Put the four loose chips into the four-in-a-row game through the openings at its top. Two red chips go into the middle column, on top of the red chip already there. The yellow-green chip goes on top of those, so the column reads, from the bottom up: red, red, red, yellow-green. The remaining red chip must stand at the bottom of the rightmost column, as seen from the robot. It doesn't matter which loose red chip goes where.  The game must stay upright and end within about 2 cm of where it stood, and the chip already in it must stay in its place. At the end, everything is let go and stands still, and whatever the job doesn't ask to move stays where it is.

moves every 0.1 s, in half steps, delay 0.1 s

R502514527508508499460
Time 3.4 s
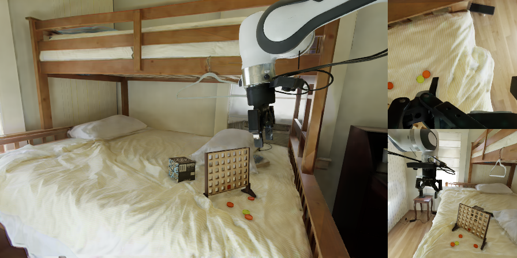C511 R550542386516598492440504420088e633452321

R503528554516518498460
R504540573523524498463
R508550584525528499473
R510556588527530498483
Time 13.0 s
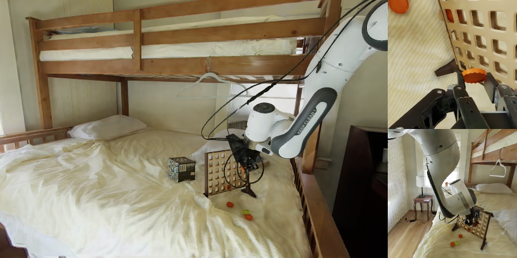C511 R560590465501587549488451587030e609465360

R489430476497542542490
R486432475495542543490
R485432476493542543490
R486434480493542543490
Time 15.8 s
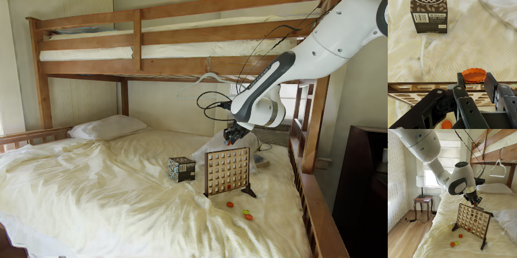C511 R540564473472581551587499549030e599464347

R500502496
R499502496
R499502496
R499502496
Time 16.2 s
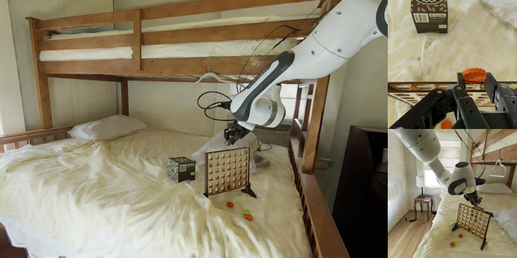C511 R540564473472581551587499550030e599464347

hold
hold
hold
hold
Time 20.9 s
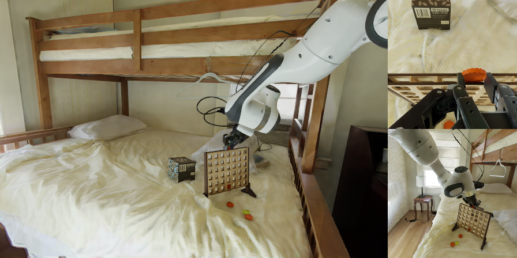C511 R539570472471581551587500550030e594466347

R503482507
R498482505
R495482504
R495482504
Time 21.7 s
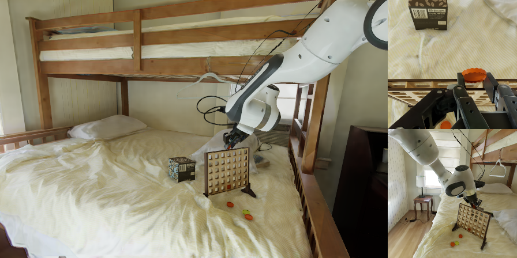C511 R539568473472582551587499549030e593466346

R500494494
R500496494
R502498493
R502500495
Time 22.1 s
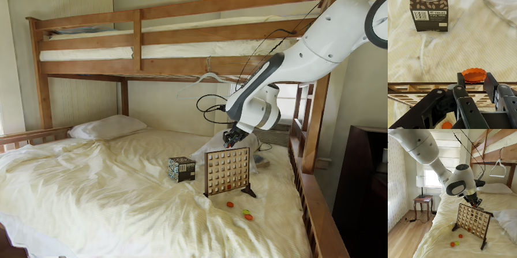C511 R539567473472581551587499550030e594466346

R504502494
R504504494
R505504496
R503504497
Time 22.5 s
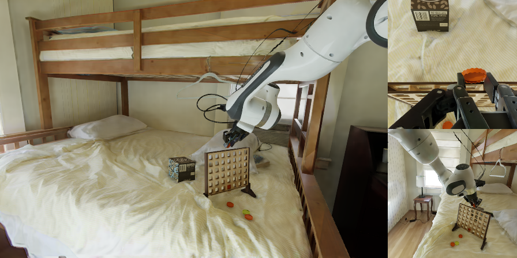C511 R539567473471582550587500550030e594466346

hold
hold
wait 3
R502500495
R505502492
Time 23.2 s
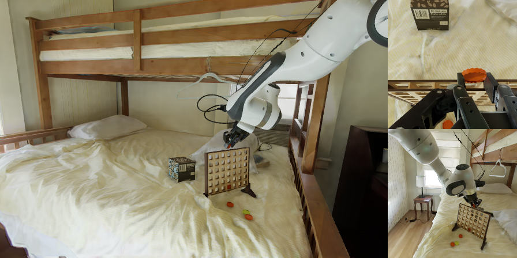C511 R539567472471582550587500550030e595466346

R507500491
R506500493
R503500497
R502502499
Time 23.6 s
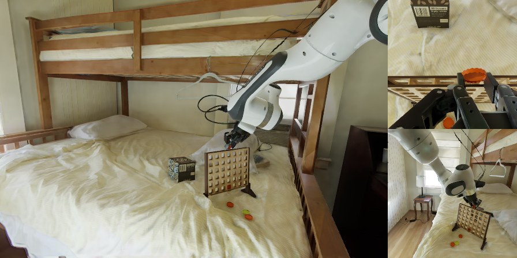C511 R540568471471582549587501550030e595465346

R500504500
R501504502e485506495
R503506503e485508495
R504506505
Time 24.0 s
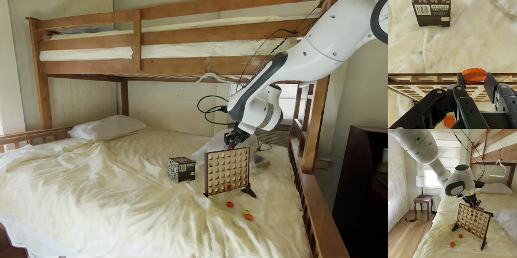C511 R540569470471582549587501550030e595465346

R503506507
R503506507
R503506507
R503506507
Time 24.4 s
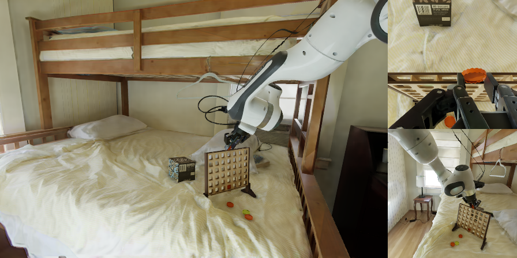C511 R540569470470582549586501550030e595465346

R503506507
R503506507
R503506507
R503506507
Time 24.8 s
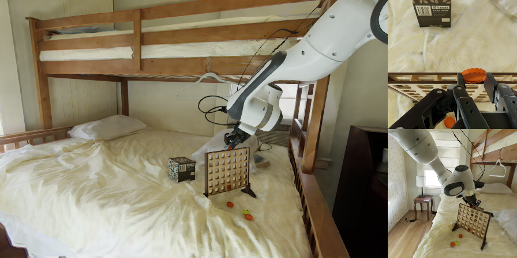C511 R540569470470582550586501550030e595465345

R503506507
R502506506
R502506506
R501504502
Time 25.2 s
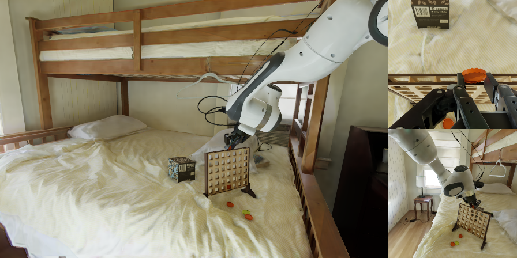C511 R540569471471581551587500550030e594466345

R501504502
hold
hold
hold
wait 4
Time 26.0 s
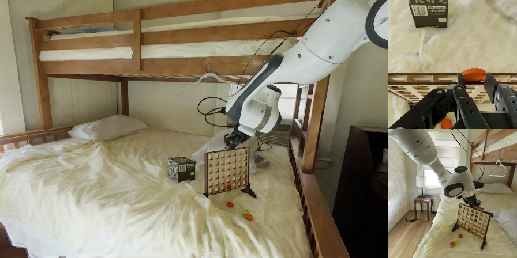C511 R540570471472581551587499550030e593466345

hold
hold
R497498499
R497498499
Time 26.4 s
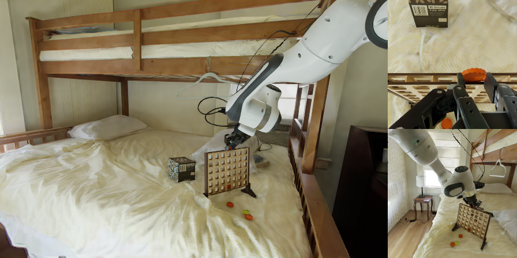C511 R540570471472582550587500550030e593466345

R499498498501498502518
R499498498501498502518
R499498496500498500518
R499496496500500500511
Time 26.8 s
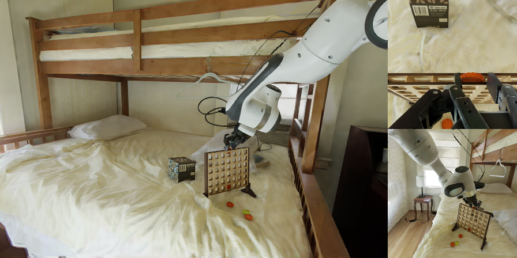C511 R540570472471582550587500550042e593466346

R506490481500488489500
R513482467499476479500
R520482450497466469500
R525486437496462465500
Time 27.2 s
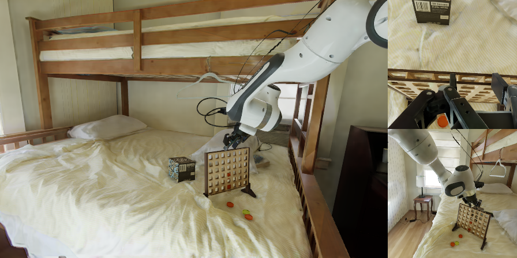C511 R541569470474584548581492558048e594465344

R525500431496462465500
R525514429496462465500
R520528433496462465500
R517534438497460463500
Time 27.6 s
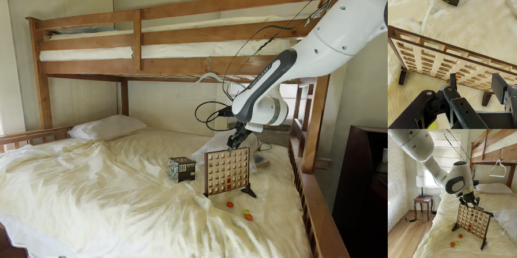C511 R543569463479588542568482571048e596463340

R514538448497458463500
R511540455499458462500
R510544464500458461500e470514482
R508546471500458460500
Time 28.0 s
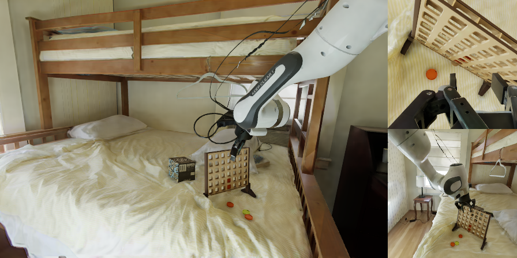C511 R544575455487592536547474584048e596463338

R508550476502458459500
R506552483503458456500
R502552489503458458500
R499552492503458458500
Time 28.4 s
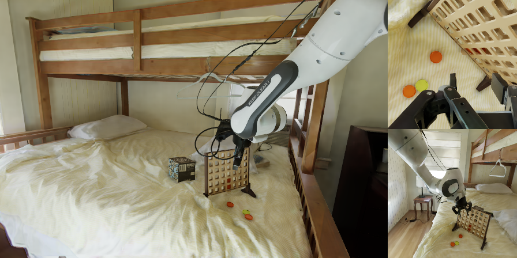C511 R545584449496594533523469592048e591465337

R497550497503458458500
R498550501503458456500
R498550507503458456500
R498550511503458456500
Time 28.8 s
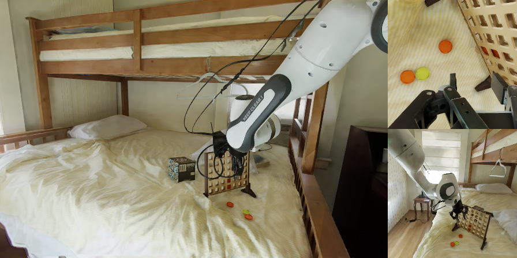C511 R544592445507594532497468595048e584470336

R499550513503458456500
R497550514503458458500
R497552516503456458500
R496552517503456458500
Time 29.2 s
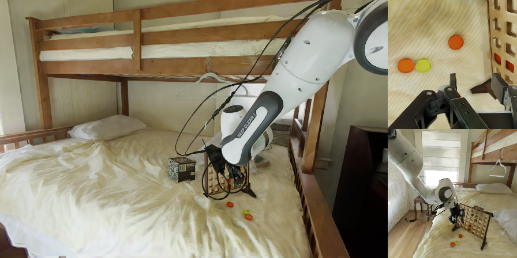C511 R543601444517592534471472591048e577476335

R496552518503456456500
R494552519503458456500
R495534521503470467500
R494532524504472471500
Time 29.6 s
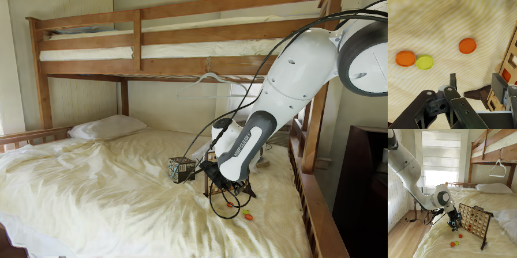C511 R543609443527589538448480583048e571482335

R497526525503472473500
R496524523503472473500
R497516520503480480500
R495514521504482482500
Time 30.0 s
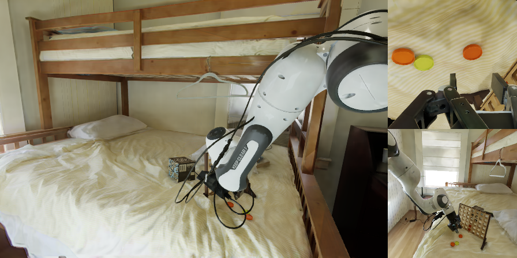C511 R543614443531586541436487576048e567488334

R495512521504482482500
R495512521504482482500
R497514520504482482500
R496514518504482482500
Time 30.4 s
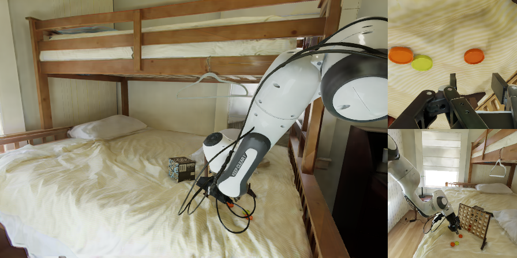C511 R542617444534583544430491571048e565491334

R496512518503484484500
R494506519504488488500
R494500519503492490500
R496496518504494492500
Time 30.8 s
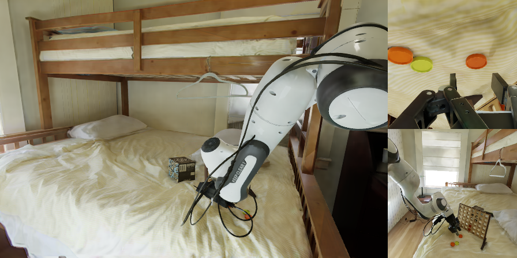C511 R542619444536582545426495567048e563493334

R496494517504496494500
R497494516504496494500
R497494514504496494500
R499496513
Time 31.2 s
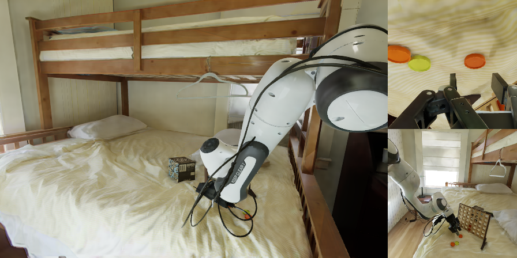C511 R542619445536581546425496566048e563494334

R499496509
R500498506
hold
hold
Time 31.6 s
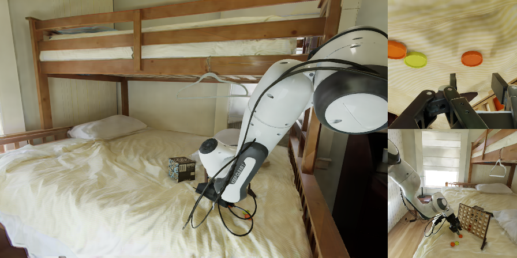C511 R542619446537580547424497564048e563495334

hold
hold
hold
hold
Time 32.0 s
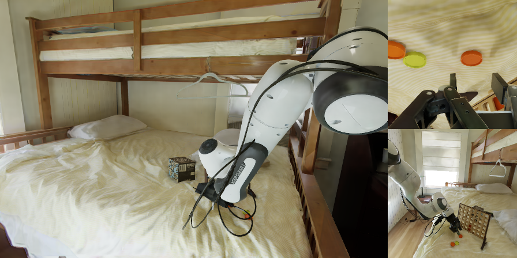C511 R542619447537580547424497565048e562495334

hold
hold
R500514500501504502500
R503526503503508503500
R502534506504508505500
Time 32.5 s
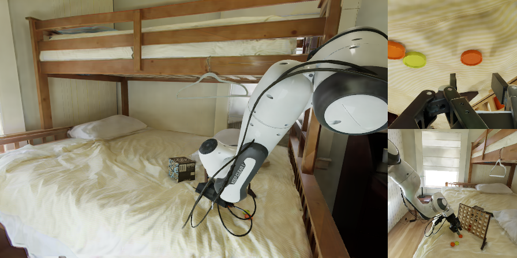C511 R542619447537580548425496566048e562495334

R500538506504508505500
R496538508503508507500
R494536507501506508500
R492534507499506509500
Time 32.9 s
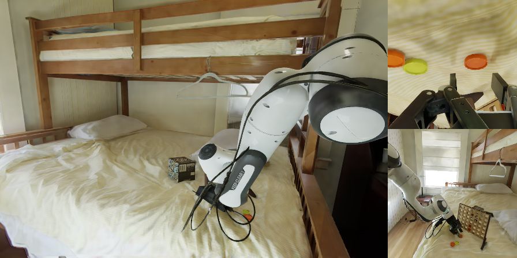C511 R544623447540578548428494569048e561499334

R490532508500506511500
R490532508500506511500
R489528506500504511500
R489524504499502509500
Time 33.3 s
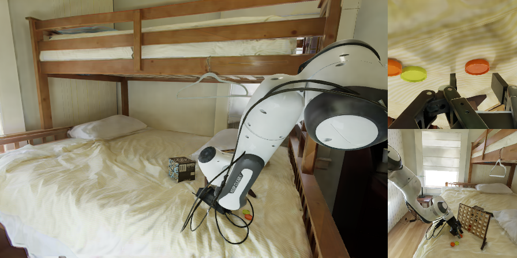C511 R545625448540578548430493571048e560501335

R488520502499500509500
R487516500497500510500
R487514500497500510500
R487514500497500510500
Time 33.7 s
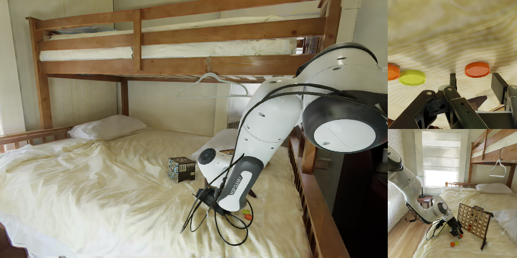C511 R544626448540578548430492571048e559502335

R492512501498500507500
R494508500
R498504501
hold
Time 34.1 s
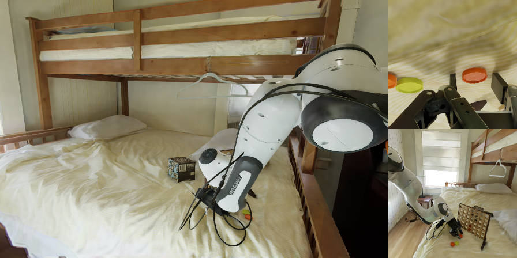C511 R543628448538579548431489572048e559502336

hold
hold
R500504500
R500506500
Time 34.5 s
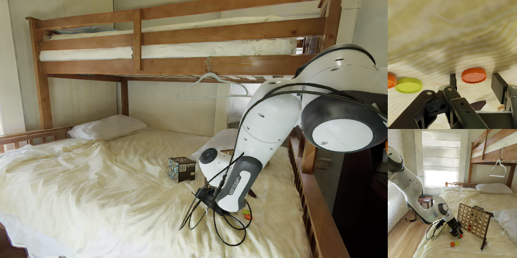C511 R543628449537580548431490571048e559502336

R500506500
R500506500
R500506500499500498460
R500504500500500500460
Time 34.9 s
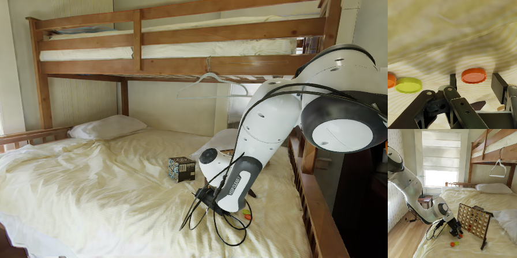C511 R543628449537580548430490571046e559502336

R500506500500500500460
R501506497500500500465
R499504498500500500470
R499504498500500500470
